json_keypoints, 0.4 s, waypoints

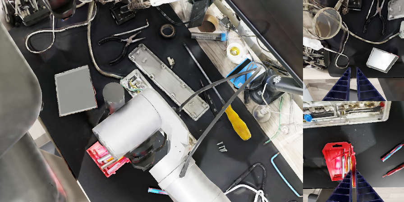R 195 -92 81, -1 0 -100, 2 -100 0, 9. L 237 270 154, 0 0 -100, 1 -100 0, 15. Camera 176 -200 951, 14 21 -97, 82 -57 0
{"right": {"points": [197.1, -91.8, 201.5, 195.2, -77.3, 81.5, 195.7, -106.1, 81.5]}, "left": {"points": [237.0, 269.6, 273.8, 237.3, 252.3, 153.8, 237.1, 287.1, 153.8]}}

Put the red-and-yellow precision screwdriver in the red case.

{"right": {"points": [165.7, -52.5, 196.6, 165.1, -42.5, 76.6, 163.8, -62.5, 76.6]}, "left": {"points": [237.0, 269.9, 273.7, 237.3, 253.1, 153.7, 237.1, 286.9, 153.8]}}
